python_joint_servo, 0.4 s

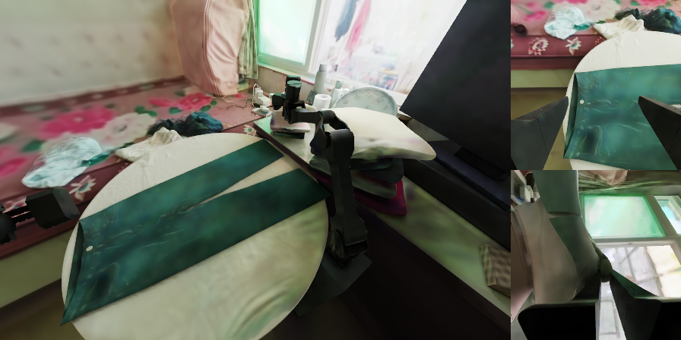R joints -19 132 108 28 23 -92, 614 -584 280, 74 -66 7, -5 5 100, 7. L joints 0 71 74 -44 0 0, 356 307 271, 75 0 -66, 0 -100 0, 86. Camera -19 23 561, 61 -38 -69, -53 -85 0
right.servo_j([-0.324, 2.304, 1.888, 0.489, 0.405, -1.604])
right.gripper.move(0.007)
left.servo_j([0.003, 1.237, 1.283, -0.769, 0.001, 0.001])
left.gripper.move(0.086)

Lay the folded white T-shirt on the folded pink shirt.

right.servo_j([-0.314, 2.333, 2.002, 0.118, 0.402, -1.478])
right.gripper.move(0.000)
